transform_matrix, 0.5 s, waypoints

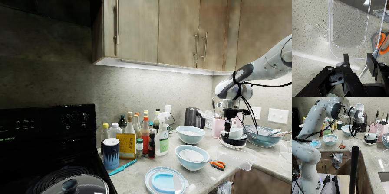R 584 -348 149, -6 15 -99, -45 88 16, 35. Camera 135 470 459, 88 -46 -10, -46 -89 2
matrix: -0.893 -0.446 -0.061 0.584 -0.450 0.881 0.147 -0.348 -0.012 0.159 -0.987 0.149; gripper: 0.035

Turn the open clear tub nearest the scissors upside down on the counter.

matrix: -0.919 -0.387 -0.081 0.561 -0.395 0.899 0.189 -0.415 0.000 0.205 -0.979 0.139
